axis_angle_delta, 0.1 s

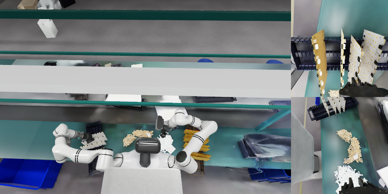R 225 -116 289, 1 25 -97, 100 -9 -1, 22. L 214 464 132, 13 -40 -90, 95 31 0, 7. Camera -167 -16 1355, 56 3 -82, 4 -100 -1

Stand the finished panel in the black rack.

right position: 0.0 0.0 0.0; gripper: 2.2
left position: 0.0 0.6 -0.1; rotation: -0.87 0.41 -0.26 0.1; gripper: 0.0
